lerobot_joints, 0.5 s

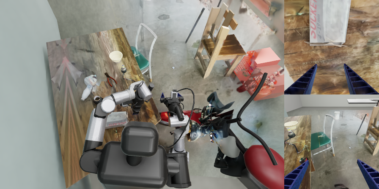R joints -24 -14 -8 -130 -17 70 -87, 534 -221 191, 96 14 -25, 15 -99 0, 103. L joints -113 26 -92 -59 109 96 -73, 406 56 98, -9 33 -94, 96 26 0, 60. Camera -119 -34 1185, 53 2 -85, 6 -100 2
{"right_j1.pos": -23.6, "right_j2.pos": -14.2, "right_j3.pos": -8.4, "right_j4.pos": -130.4, "right_j5.pos": -16.6, "right_j6.pos": 70.3, "right_j7.pos": -87.3, "right_grip.pos": 100, "left_j1.pos": -113.2, "left_j2.pos": 25.6, "left_j3.pos": -92.5, "left_j4.pos": -59.5, "left_j5.pos": 108.6, "left_j6.pos": 96.3, "left_j7.pos": -73.3, "left_grip.pos": 58}

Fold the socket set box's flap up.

{"right_j1.pos": -23.6, "right_j2.pos": -14.2, "right_j3.pos": -8.4, "right_j4.pos": -130.4, "right_j5.pos": -16.6, "right_j6.pos": 70.3, "right_j7.pos": -87.3, "right_grip.pos": 100, "left_j1.pos": -113.1, "left_j2.pos": 25.7, "left_j3.pos": -92.5, "left_j4.pos": -60.1, "left_j5.pos": 108.6, "left_j6.pos": 96.0, "left_j7.pos": -73.7, "left_grip.pos": 58}
